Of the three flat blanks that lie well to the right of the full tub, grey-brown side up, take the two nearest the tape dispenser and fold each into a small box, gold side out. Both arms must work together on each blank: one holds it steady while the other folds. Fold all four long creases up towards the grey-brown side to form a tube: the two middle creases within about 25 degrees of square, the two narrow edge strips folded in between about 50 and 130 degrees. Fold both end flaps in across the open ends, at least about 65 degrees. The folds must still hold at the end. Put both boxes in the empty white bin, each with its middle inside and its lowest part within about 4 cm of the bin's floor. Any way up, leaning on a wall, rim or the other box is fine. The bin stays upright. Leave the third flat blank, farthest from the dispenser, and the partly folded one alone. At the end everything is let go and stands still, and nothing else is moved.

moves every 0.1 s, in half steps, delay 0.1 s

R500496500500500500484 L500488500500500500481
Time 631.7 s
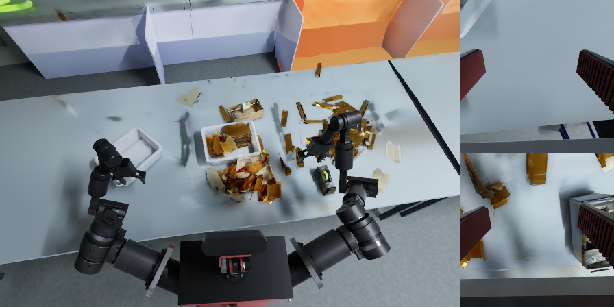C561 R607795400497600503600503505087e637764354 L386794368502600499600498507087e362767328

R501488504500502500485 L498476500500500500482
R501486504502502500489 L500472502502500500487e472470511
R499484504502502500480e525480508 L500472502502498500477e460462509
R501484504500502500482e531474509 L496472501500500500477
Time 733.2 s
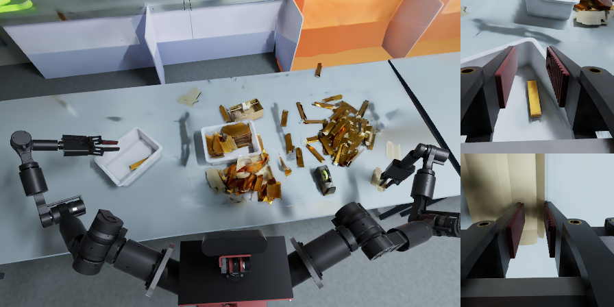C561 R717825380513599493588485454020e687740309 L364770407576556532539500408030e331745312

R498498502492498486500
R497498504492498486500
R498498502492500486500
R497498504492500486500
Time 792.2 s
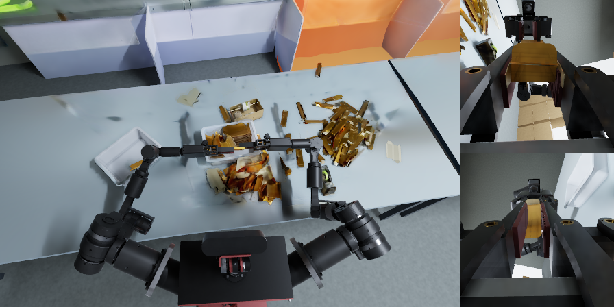C561 R516755402400499494497597526014e607784332 L508756395600501504502404473026e388781321

R505500507
R505502505500500500505e494500501
R508504503500500502505
R508504503
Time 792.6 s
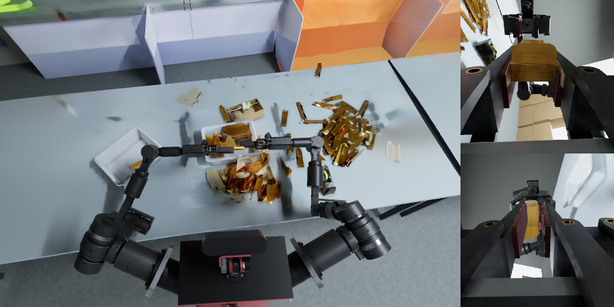C561 R517756403400498494497597526017e608784333 L508756395600501504502404473026e388781321

R506504503
R506502503
R506502503
R504502503
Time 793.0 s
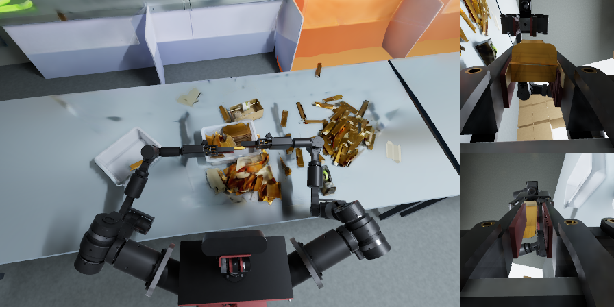C561 R518756403400498494496597525018e607783333 L508756395600501504502404473026e388781321

R502502500500500500505
R504502501500500500505
R504502501
R504504501
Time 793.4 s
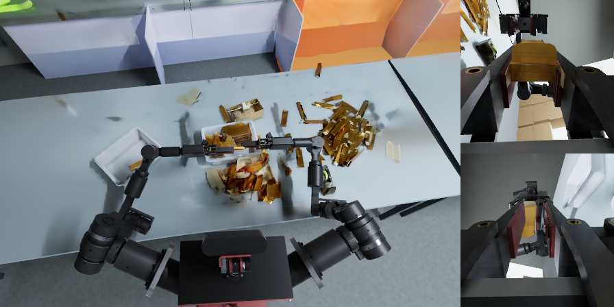C561 R519757404400498494496597525021e608783333 L508756395600501504502404473026e388781321

R504504501
R504502501
R506502501
R506504501
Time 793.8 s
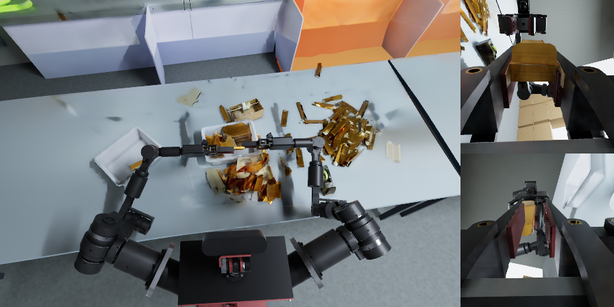C561 R520757404400498494496597525021e608783333 L508756395600501504502404473026e388781321

R504504503
R504502503
hold
hold
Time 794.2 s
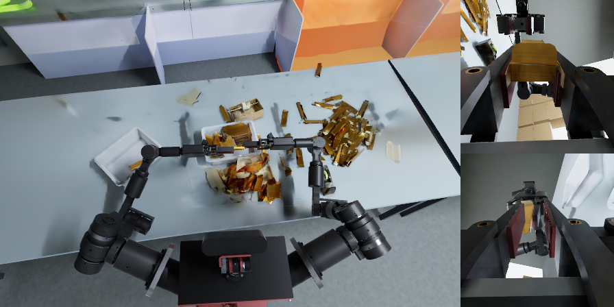C561 R520758404400498494497597525021e609784333 L508756395600501504502404473026e388781321

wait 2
R500500498500502500500
R501500496
R501502496500504500500
R499502494
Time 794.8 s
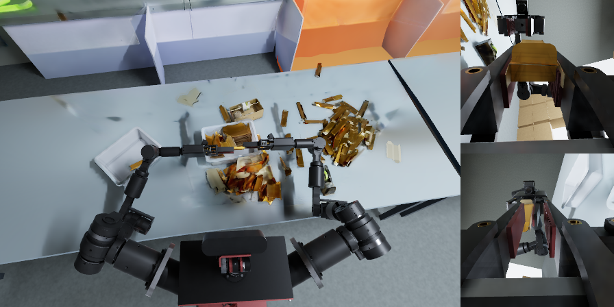C561 R521758403400498495497597526021e609784332 L508756395600501504502404473026e388781321

R499502494500504500500
R501500496500504502500
R501500496500504502500
R501502496
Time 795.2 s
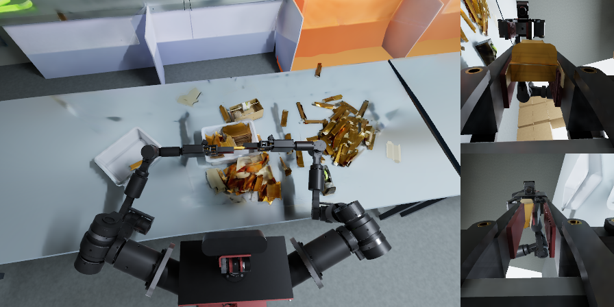C561 R521758402400497498497597526021e608786329 L508756395600501504502404473026e388781321

R499502496500504500500
R499500496
R499500494500504502500
R501502494
